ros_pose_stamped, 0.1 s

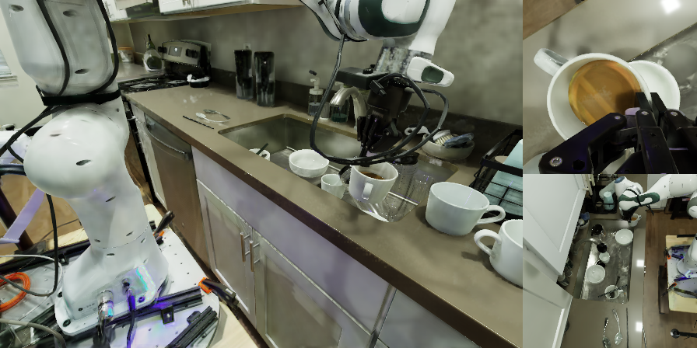R 461 -249 97, -19 6 -98, 51 86 -5, 7. Camera -19 -494 348, 54 68 -50, 78 -63 -2
pose: {position: {x: 0.4612, y: -0.2491, z: 0.0970}, orientation: {x: -0.267, y: -0.958, z: -0.001, w: 0.101}}
gripper: {position: 0.0070}

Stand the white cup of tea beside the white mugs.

pose: {position: {x: 0.4413, y: -0.3186, z: 0.0920}, orientation: {x: -0.257, y: -0.962, z: 0.010, w: 0.094}}
gripper: {position: 0.0001}
